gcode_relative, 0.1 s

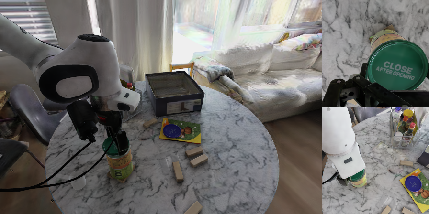R 486 -154 148, -1 0 -100, 34 94 -1, 88. Camera 235 -503 592, 67 46 -58, 57 -82 1

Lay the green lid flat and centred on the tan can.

G91 G1 X-0.3 Y0.1 Z-0.1 A0.0 B0.0 C0.0 S71.7
